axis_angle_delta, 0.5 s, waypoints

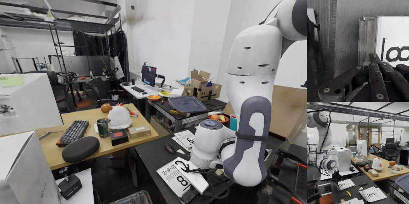R 422 201 49, 7 1 -100, 99 -7 7, 3. Camera 241 588 615, 72 -60 -36, -64 -77 0

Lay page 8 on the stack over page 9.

position: 0.4 -0.2 -0.5; rotation: -0.57 -0.70 -0.42 1.2; gripper: 3.5
